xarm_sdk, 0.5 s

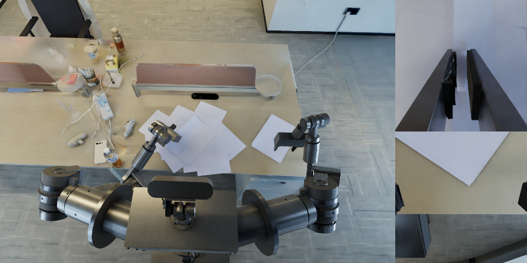R 415 -530 146, 1 0 -100, 1 -100 0, 96. L 528 127 76, 38 -26 -89, -59 -80 -1, 8. Camera -166 -46 1362, 49 2 -87, 4 -100 0
right.set_servo_cartesian([415.1, -529.9, 145.7, 180.0, -0.8, 0.8])
right.set_gripper_position(850)
left.set_servo_cartesian([528.4, 127.4, 76.0, -179.3, -27.3, -36.8])
left.set_gripper_position(73)

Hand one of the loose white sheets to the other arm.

left.set_servo_cartesian([547.9, 50.0, 183.7, -173.8, -28.3, -77.8])
left.set_gripper_position(0)
